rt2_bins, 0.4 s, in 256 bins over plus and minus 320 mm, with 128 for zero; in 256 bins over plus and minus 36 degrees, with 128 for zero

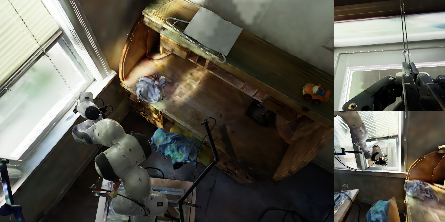R 513 459 388, 39 54 -74, -81 59 0, 4. Camera 88 -115 1666, 32 3 -95, 10 -99 0

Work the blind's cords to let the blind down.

0 111 135 130 126 129 134 255
